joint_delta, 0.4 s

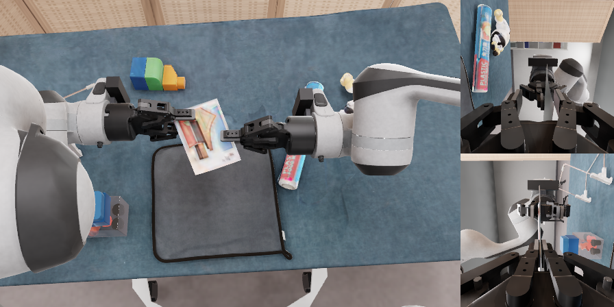R joints -76 54 75 -143 58 134 -101, 438 -16 228, 4 100 0, 0 0 -100, 2. L joints -20 28 30 -128 -88 74 18, 483 67 215, -3 -100 -1, 2 -1 100, 43. Camera 140 1 872, 38 -2 -93, -5 -100 0

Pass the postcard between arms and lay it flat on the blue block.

R500498499500501498501498 L497483502487483510497459
